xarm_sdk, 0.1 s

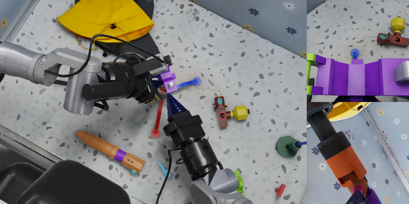R 410 -31 192, 57 80 -21, -64 59 50, 0. L 429 4 274, 52 -47 -71, -68 -73 -1, 14. Camera 191 -101 1317, 16 9 -98, 48 -87 0
right.set_servo_cartesian([410.0, -30.6, 192.1, 113.2, 57.3, 164.5])
right.set_gripper_position(0)
left.set_servo_cartesian([429.3, 4.0, 273.8, -179.3, -44.5, -43.2])
left.set_gripper_position(114)

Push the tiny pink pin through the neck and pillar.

right.set_servo_cartesian([414.1, -26.7, 193.0, 113.1, 57.4, 164.4])
left.set_servo_cartesian([429.5, 4.5, 273.6, -179.4, -44.4, -43.1])
left.set_gripper_position(0)
